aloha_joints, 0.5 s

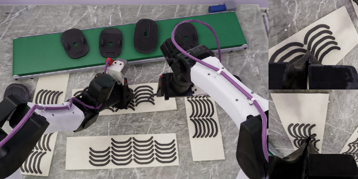R joints 27 108 82 -60 0 112, 327 -101 78, 7 4 -100, -99 -9 -8, 4. L joints -38 110 47 30 6 -26, 343 -7 20, 59 -61 -53, -43 -80 43, 0. Camera 2 -5 863, 39 -1 -92, 3 -100 2
[-0.661, 1.924, 0.820, 0.531, 0.112, -0.455, 0.00, 0.469, 1.886, 1.439, -1.044, -0.002, 1.949, 0.05]

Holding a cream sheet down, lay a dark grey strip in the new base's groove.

[-0.666, 1.948, 0.820, 0.503, 0.113, -0.449, 0.00, 0.259, 1.775, 1.452, -1.064, 0.000, 1.706, 0.00]
